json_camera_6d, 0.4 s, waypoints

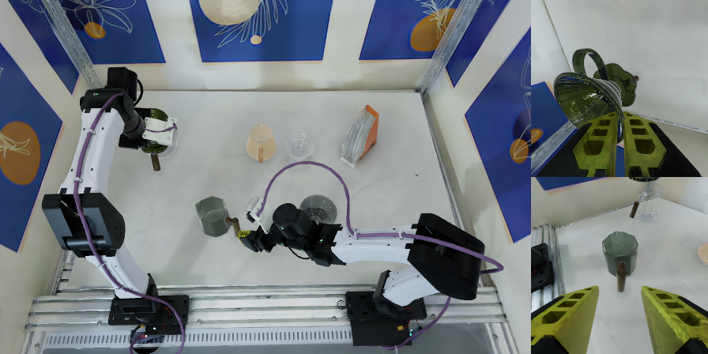R -46 126 912, -77 -9 64, 49 -72 49, 53. L -321 -105 928, -4 16 99, -7 98 -17, 4. Camera 967, -1 -51 -86
{"right": {"position": [-0.046, 0.126, 0.912], "rotation": [-0.413, -0.688, -0.597, 0.491, -0.720, 0.490], "gripper": 0.053}, "left": {"position": [-0.321, -0.105, 0.928], "rotation": [0.997, 0.074, 0.027, -0.069, 0.984, -0.165], "gripper": 0.004}}

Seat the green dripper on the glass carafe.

{"right": {"position": [-0.047, 0.126, 0.910], "rotation": [-0.411, -0.684, -0.603, 0.482, -0.724, 0.493], "gripper": 0.054}, "left": {"position": [-0.339, -0.143, 0.970], "rotation": [0.999, 0.043, -0.004, -0.043, 0.988, -0.150], "gripper": 0.000}}
